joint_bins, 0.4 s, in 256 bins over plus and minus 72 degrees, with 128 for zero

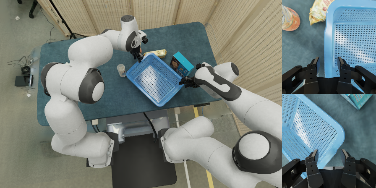R joints 30 -31 -65 -163 1 140 -61, 331 -329 154, 12 48 -87, -21 -84 -50, 48. L joints -12 25 -14 -108 -4 128 -18, 545 -33 146, -14 -11 -98, -75 -64 18, 38. Camera -5 -37 1078, 30 -1 -95, -6 -100 -1

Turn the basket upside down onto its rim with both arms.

128 128 128 128 128 128 128 144 127 133 129 125 128 136 128 115
